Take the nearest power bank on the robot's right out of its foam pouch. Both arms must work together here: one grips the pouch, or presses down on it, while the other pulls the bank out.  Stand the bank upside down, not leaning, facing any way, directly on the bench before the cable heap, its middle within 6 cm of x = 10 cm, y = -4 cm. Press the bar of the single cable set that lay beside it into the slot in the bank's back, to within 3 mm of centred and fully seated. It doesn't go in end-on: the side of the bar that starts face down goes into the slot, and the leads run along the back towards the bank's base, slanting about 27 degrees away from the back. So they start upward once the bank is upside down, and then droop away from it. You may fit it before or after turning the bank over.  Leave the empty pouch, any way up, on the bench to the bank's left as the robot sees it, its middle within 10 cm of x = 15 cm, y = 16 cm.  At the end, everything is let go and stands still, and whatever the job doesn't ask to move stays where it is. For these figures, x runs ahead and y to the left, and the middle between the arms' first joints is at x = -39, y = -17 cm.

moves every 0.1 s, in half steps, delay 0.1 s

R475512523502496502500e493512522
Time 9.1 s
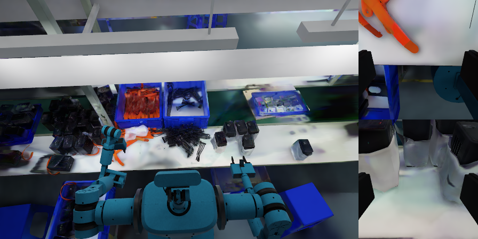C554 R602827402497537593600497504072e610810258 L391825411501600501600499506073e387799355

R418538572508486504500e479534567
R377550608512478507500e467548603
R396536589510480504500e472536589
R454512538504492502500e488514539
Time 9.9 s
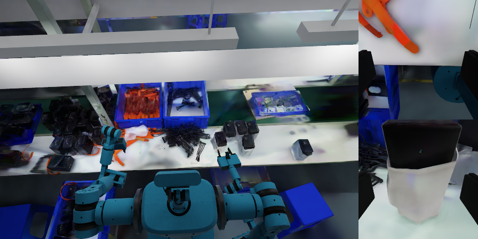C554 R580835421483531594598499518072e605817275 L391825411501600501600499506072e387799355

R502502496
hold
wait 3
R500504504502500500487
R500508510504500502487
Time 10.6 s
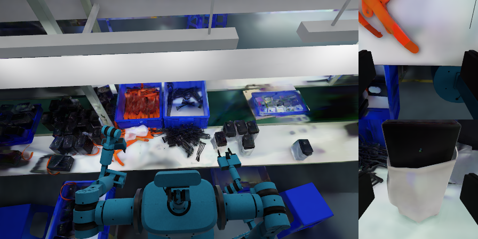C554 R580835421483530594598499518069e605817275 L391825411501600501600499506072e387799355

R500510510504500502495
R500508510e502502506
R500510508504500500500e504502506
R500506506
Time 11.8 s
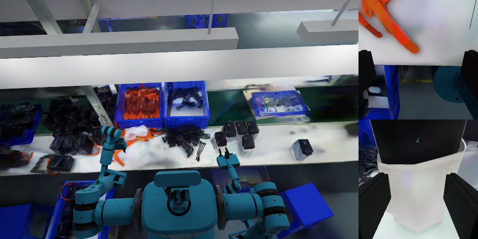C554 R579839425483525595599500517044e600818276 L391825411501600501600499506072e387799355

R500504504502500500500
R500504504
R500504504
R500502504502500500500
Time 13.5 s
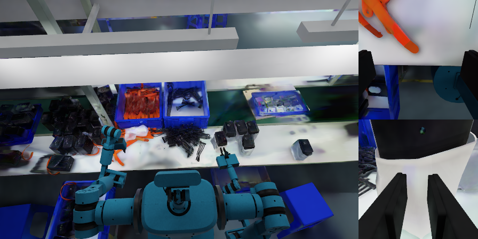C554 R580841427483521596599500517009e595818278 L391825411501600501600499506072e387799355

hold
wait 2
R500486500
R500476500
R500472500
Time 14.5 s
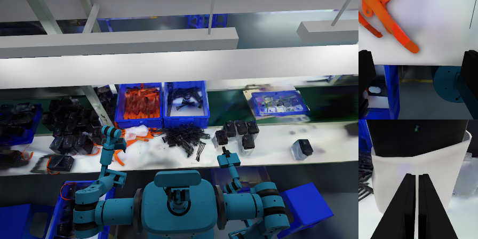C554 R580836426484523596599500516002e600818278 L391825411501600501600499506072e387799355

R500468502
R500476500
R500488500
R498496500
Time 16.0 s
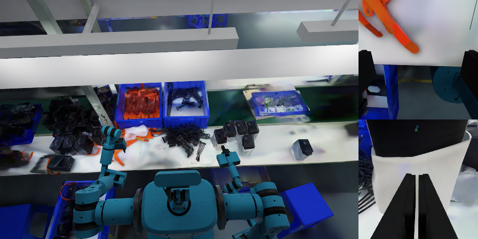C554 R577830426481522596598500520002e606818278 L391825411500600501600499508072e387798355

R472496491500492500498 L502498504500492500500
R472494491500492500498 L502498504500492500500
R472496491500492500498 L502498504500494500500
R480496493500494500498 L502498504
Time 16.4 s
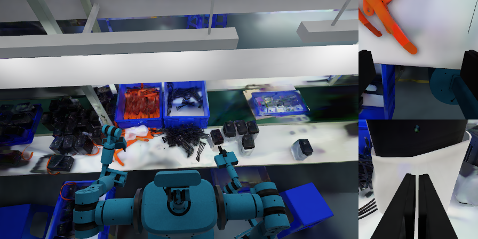C554 R571829424475522594597499526002e609818279 L391824412500600501599499513072e388798356

R480496493500494500498 L500498504500494500500
R474496493500492500498 L500498504500492500500
R472496491500492500498 L502498506500494500500
R474496491500492500498 L502498504500494500500
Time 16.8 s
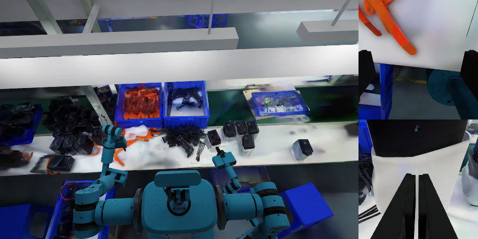C554 R566829422470522593595500531002e612817279 L392824413500600501599499517072e389798357

R474494493500492500498 L502498504500492500500
R474496493500492500498 L502498504500492500500
R474494491500492500498 L502498506502494500500
R478496493500494500498 L502498504
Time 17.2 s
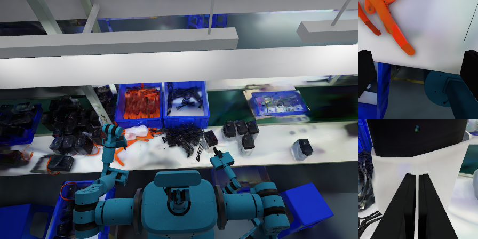C554 R561828420465522591593500536002e615817281 L392823414500600501598500522072e390797358

R478496493500494500498 L502498502500494500500
R474496493500492500498 L502498504500492500500
R472496493500492500498 L502498506500494500500
R472496493500492498498 L502498504500494500500
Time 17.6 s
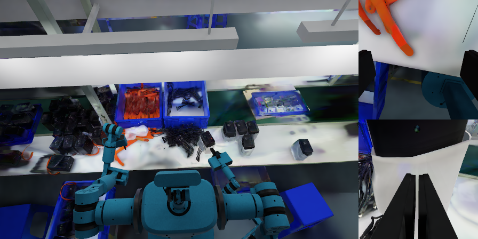C554 R556827419460523589591500541002e618817282 L392823414500600502597500526072e391797358

R474494491500492498498 L502498504500492500500
R474494491500492500498 L502498504500492500500e494496504
R474494493500492500498 L502498504500494500500e492496504
R480496495500494500498 L498500504
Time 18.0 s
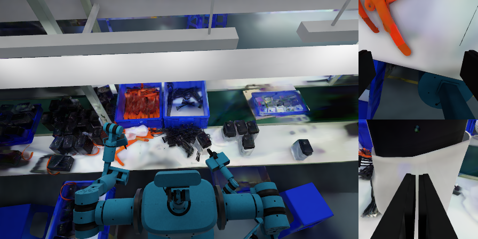C554 R549826416454523586588500547002e620817285 L393823415500600501595499531072e391796359

R478496495500494500498 L500500504500494500500
R474498495500492500498 L502498504500492500500
R472498497502492500498 L502498504500494500500
R472498497500494500498 L502498504500494500500
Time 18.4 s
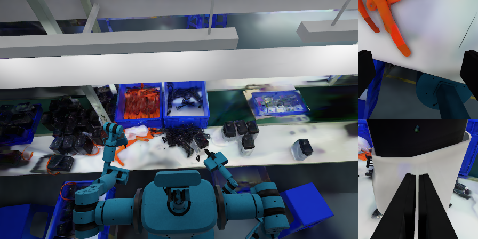C554 R545825415450523584586500551002e622817288 L393822416500600501594500534072e391796359

R472498495500494500498 L502498506500494500500
R472496495500492500498 L502498506500494500500
R472498495500492500498 L502498504500492500500
R480498497 L502498504500494500500
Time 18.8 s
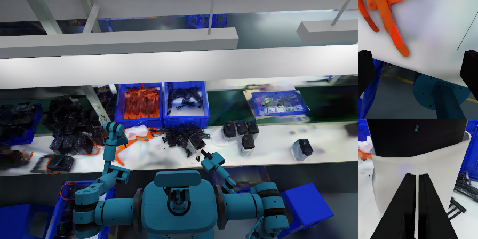C554 R538825414446523581583500556002e623817291 L393822417500600501592500539072e392795360

R480498499500496500498 L502498504500496500500
R474498499500494500498 L502498504500494500500
R472498499500494500498 L502498504500492500500
R472500501500494500498 L502498504500492500500
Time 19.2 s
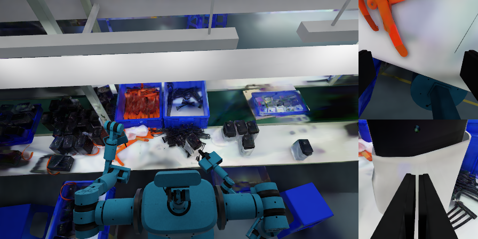C554 R533824414443523579581500559002e623817294 L393822418500600501590500543072e393795361

R472500501500494500498 L502498504500494500500
R472498499500494500498 L502498504500494502500
R472500499500494498498 L502498506500494502500
R478500499 L502498504502494500500
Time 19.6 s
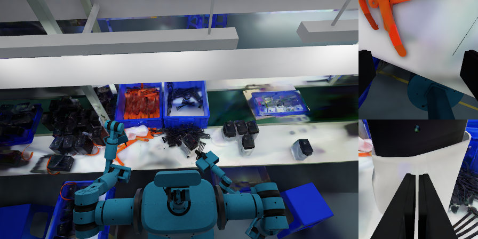C554 R527824413439523576578500563002e622818298 L393821418499600501588500547072e394794361

R478498501502496500498 L502498504e494498502
R474498501502494500498 L502498504500494500500e492496504
R472500499500494500498 L500498504500492500500
R470500501500494500498 L502498504500494500500
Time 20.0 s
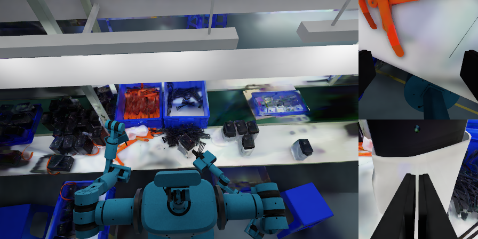C554 R522824413436523574576500565002e621818302 L394821419499600502586500551072e394794362

R472500501500494500498 L502498504500494500500
R472500501500494500498 L502498504500494500500
R472500499500494500498 L502498504500492500500
R478498501 L500498504500494500500
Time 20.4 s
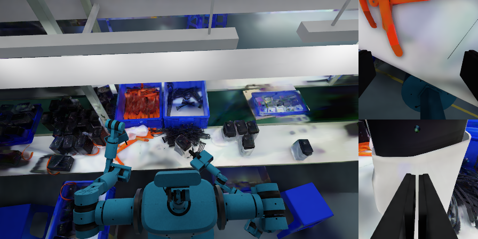C554 R516825413433523571573500569002e620818306 L394820420499600502584500555072e395793362

R478498501500496500498 L502500504500496500500
R472500499500494500498 L502500504500494500500
R470500501500494500498 L502498504500492500500
R472500501500494500498 L502498506500492500500
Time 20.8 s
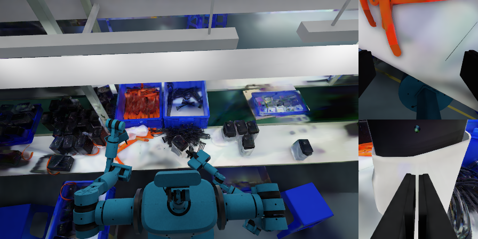C554 R510825413431523568570500571002e618818310 L394820421499600501581500558072e396793363

R472500501502494500498 L502498506500494500500
R472500501502494500498 L502498504500494500500
R472500501500494500498 L502498504500494500500
R478498501 L502498504
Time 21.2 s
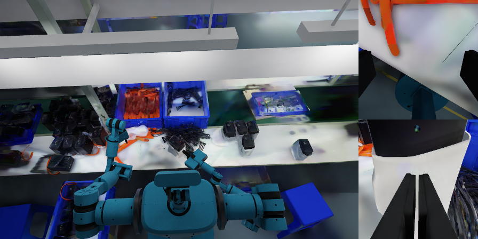C554 R505825413428523565567500574002e617818314 L395820422498600501579500562072e397792364

R478498501500496500498 L500498504500494500500
R474502501500494500498 L500498504500492500500
R472502503 L502498504500494500500e492498502
R472502503500496500498 L502498504500494500500e490498502
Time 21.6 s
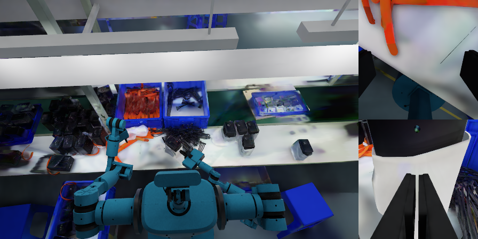C554 R499825413426523563564500577002e615818318 L395820422499600501576500565072e397792364

R470500501500494502498 L500498504500492500500
R472500503 L502498504502492500500
R472502503502496500498 L502498504502494500500
R478500501 L502498504
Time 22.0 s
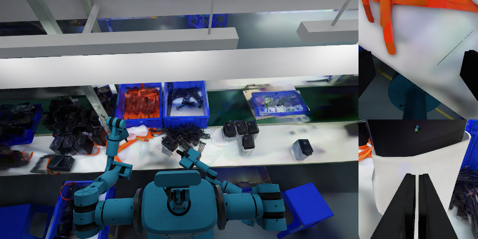C554 R493825413423522560562500579002e611818321 L395819423498600502573500569072e397791365

R478500503500496500498 L502498504500494500500
R474502503500494502498 L502498504500492500500
R472504505 L502498504500494500500
R472504505502496500498 L502498506500494500500
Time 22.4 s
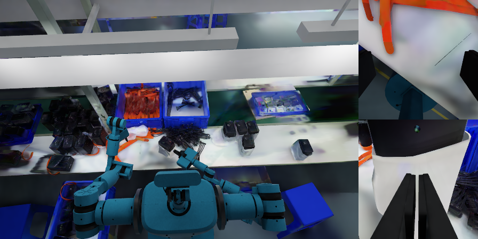C554 R488826414421521558559500581002e609817324 L395819424498600502570500572072e398791365

R470502503502496502498 L502498506500494500500
R472502503500496502498 L502498504500494500500e492496504
R472504503500496500498e485496519 L502498504500492500500e492496504
R478502503
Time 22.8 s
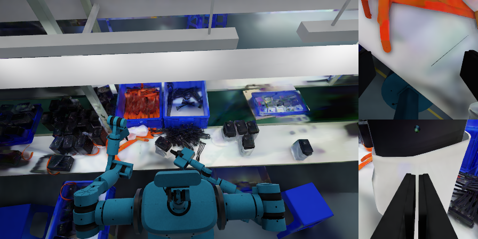C554 R482827414419520556557500582002e604817327 L396818425498600502566500575072e398790366

R478500503502496500498 L500498504500496502500
R474502503500494502498 L502498504500494502500
R472504505 L502498504500492500500
R472504505502496502498 L502498504500494500500
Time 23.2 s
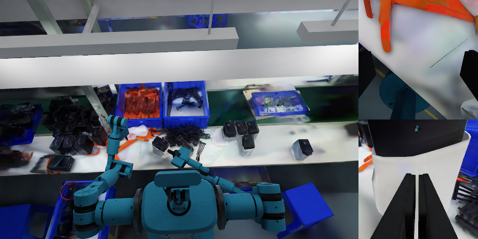C554 R477828415418520553554500584002e601816330 L396818426497600501563500578072e398789367

R472502503 L502498506500494500500
R472502505500496500498 L502498506500492500500
R470502505500494500498 L502498504500492500500
R478500503 Le490498502
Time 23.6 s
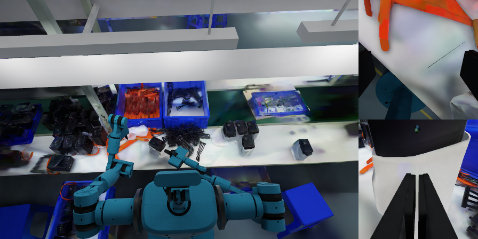C554 R471828416416519551551500586002e597816332 L396818426497600501559501581072e399788367

R478502503500498502498 L502498504500496500500e488498501
R474504503500496502498 L500498504500494500500
R472502503502496502498 L502498504500494500500
R472502505502496502498 L502498504500494500500
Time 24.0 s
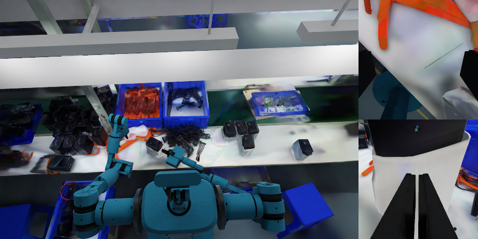C554 R466829416414518548549500587002e593815335 L397817427497600501556501583072e398788368

R470502505500496500498 L502498504502492500500
R472502505500496500498 L502498504502492500500
R472502503502496502498 L502498506500494500500
R478502501 L502498504
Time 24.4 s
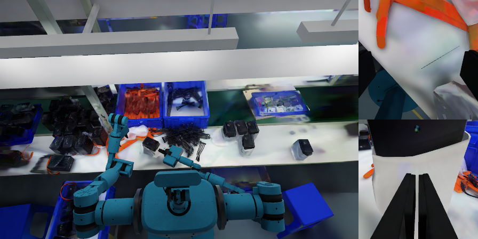C554 R460830417413517546547500589002e588813337 L397817428497600502552500586072e399787368

R478502503500496500498 L500498504500494500500
R474502505500494502498 L500498504500492500500e492496504
R472502505 L502498504500494500500e490496504
R470502503500496500498 L500498504500494500500
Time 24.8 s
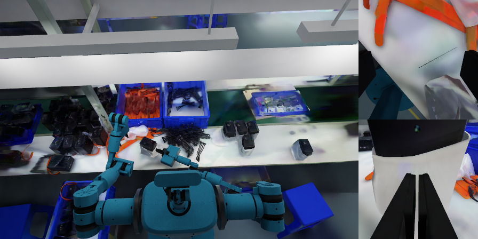C554 R455830418411516543544500590002e583812339 L397817429497600502548500588072e399787369

R470502503500496500498 L502498504500494500500
R472502505502496502498 L502498504500494500500
R472502503502496502498 L502498506500492500500
R478502503 L502498504500494500500
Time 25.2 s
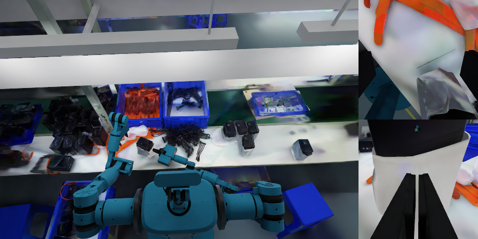C554 R449831418410515541541500591002e577810341 L397816430497600501544500590072e399786370

R478502503500496500498 L502498504500496500500
R474502503 L500498504500494500500
R470502505502496502498 L500498504500492500500
R470502503500496502498 L502498504500492500500e492496502
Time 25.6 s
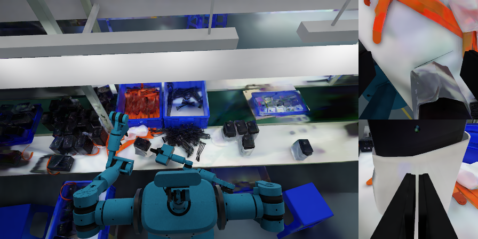C554 R444832419409514538539499592002e572807343 L398816430497600501540500592072e399785370

R472502503500496502498 L504498504500494500500e490496504
R470502503502496502498 L500498506500494502500
R470502505500496500498 L502498506502494502500
R476500503500496500498 L502498504502496500500
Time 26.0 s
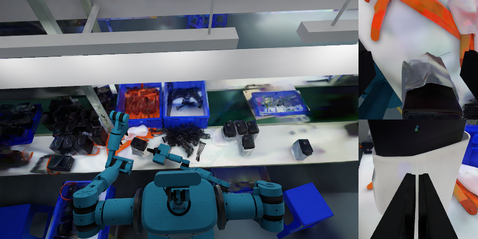C554 R438833420408513536536499593002e565804344 L398816431497600501536500593072e399784371

R490510502 L504504500
R498520500 L508508498
R500522500 L510508500
R498520500 L508508500
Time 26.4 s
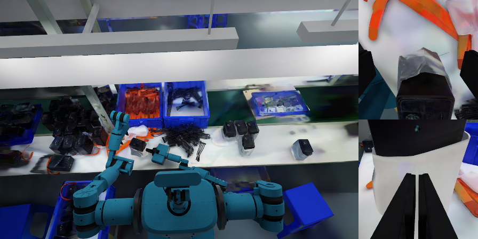C554 R436835420407513534535499594002e560801345 L399816432497600502534499594072e399784371

R498518500 L508508498
R500514500 L508506498e490502500
R500514500 L506506500e488500499
R500512500 L502506500
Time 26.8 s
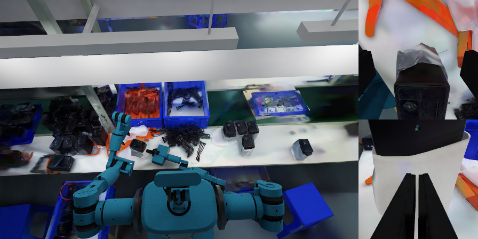C554 R436839420407513535535499594002e559800346 L401817432497600502534499594072e399785370

R500512500 L504506500
R500508500 L504504500
R502504500 L504504500
R506502498 L506504500
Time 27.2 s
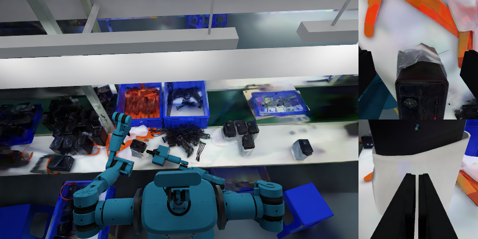C554 R436841420407513534535499594002e558799347 L401818432496600502534499594072e399786370

R508502498 L506506498
R508504498 L506506500
R506504498 L506506500e490500500
R504504498 L504504500e488498501
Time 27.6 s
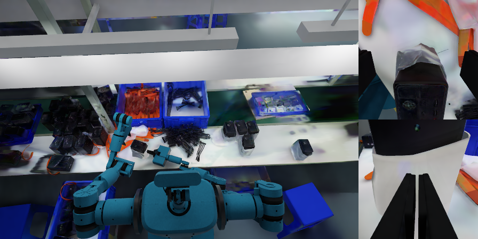C554 R438841420407513534535499594002e560800347 L403819432497600502535499594072e399786369

R504502498 L500504500
R504502498 L504502500
R504502498 L504502500
R504502498 L504504500
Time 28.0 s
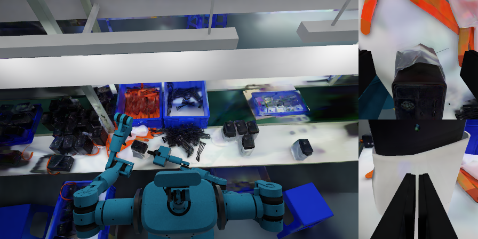C554 R438842419407513534535499594002e561801347 L403820432496600502534499594072e398786369

R504502498 L502504500
R504502498 L502504500
R504502498 L504504498
R506502498 L504504498
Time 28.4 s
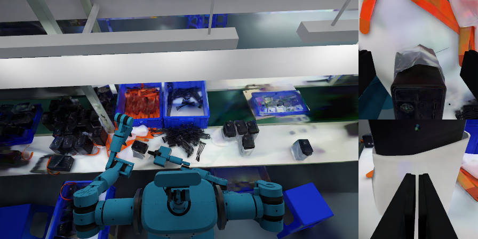C554 R439842419407513534535499594002e562802346 L404821432497600502534499594072e398787369

R506502498 L504504500
R504504500e496504490 L504502500e490498502
R504504500e494504490 Le488496501
hold
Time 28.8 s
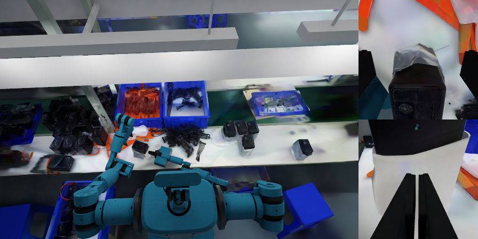C554 R440842419407512534534499594002e563802345 L405821432497600502534499594072e398787369

hold
hold
hold
L504512498
L508522496
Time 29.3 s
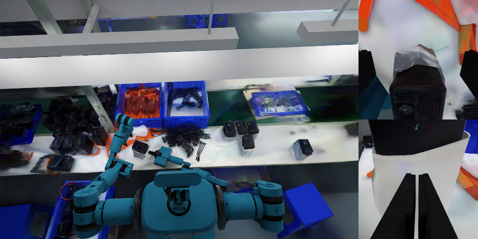C554 R440842419407512534535499594002e562803345 L405822432497600502534499594072e398787369

L510526496
L512526497
L512526495
L510522494
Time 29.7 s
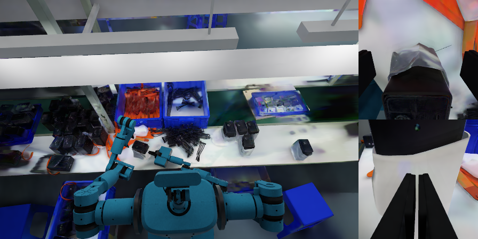C554 R440842419407512534535499594002e562803345 L407827431497600502534499594072e399790367

L516514493
L520508491
L520506491
L514504495e494500500
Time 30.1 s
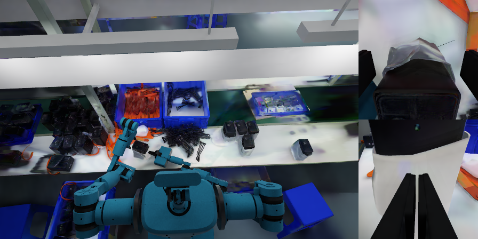C554 R440842419407512534535499594002e562803345 L411830430497600502534499594072e400792365

L512502495e492498502
L510500494
L514500495
L514500495
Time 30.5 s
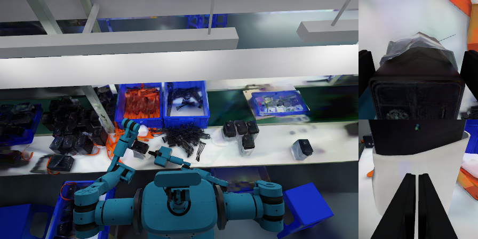C554 R440842419407512534535499594002e562803345 L414830429497600503534499594072e400792365

L512502495
L510502496
L510500496
L510500496e492496504
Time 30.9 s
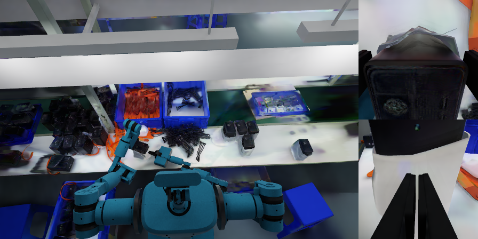C554 R440842419407512534535499594002e562803345 L416830428497600503534499594072e402793364

L508500496e488496503
L504500498
L506500498
L504500498
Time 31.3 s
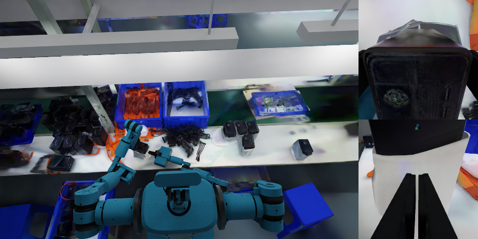C554 R440842419407512534535499594002e562803345 L418830427496600502534499594072e401793364

L504500498
L504500498
L504500498
L506500498e490496504
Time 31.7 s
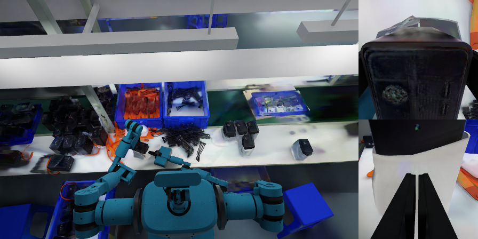C554 R440842419407512534535499594002e562803345 L419830427497600503534499594072e401793364

L506500498e488496503
L502500498
hold
L504500498
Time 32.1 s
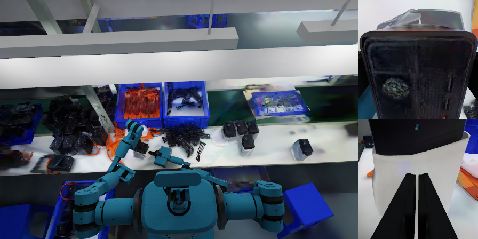C554 R440842419407512534535499594002e562803345 L420830426496600502534499594072e400793364

L504502498
L504500498
L504500498
L504500500
Le490496504
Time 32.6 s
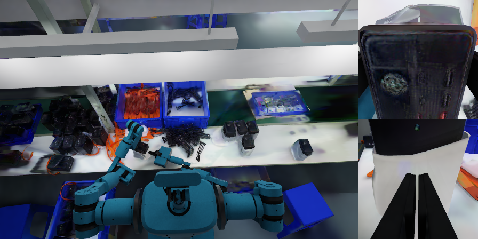C554 R440842419407512534535499594002e562803345 L421830426497600502534499594072e401793364

Le488496503
hold
hold
hold
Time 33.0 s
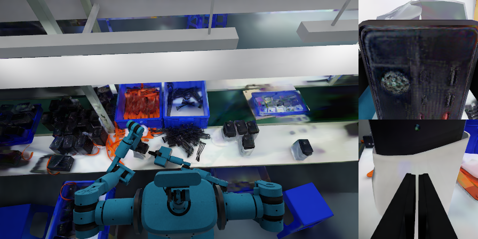C554 R440842419407512534535499594002e562803345 L421831425496600502534499594072e400792364

L500500500498500500467
L500500500500500500467
L500500500500500500471
L500500498500500500471
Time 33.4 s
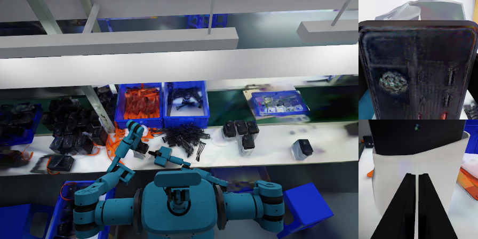C554 R440842419407512534535499594002e562803345 L421831426497600502534499594070e400792365

L500500500500500500471
L500488500
L500476500
L500472502
L500472502
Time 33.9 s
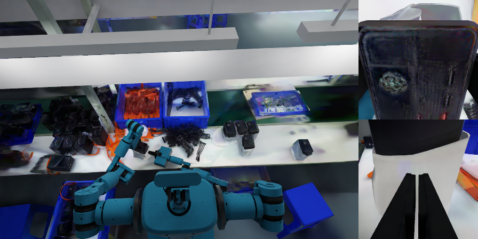C554 R440842418407512534534499594002e562803345 L421828425496600502534500594070e400791366

L502470500
L502470500
L500472502
L500472502
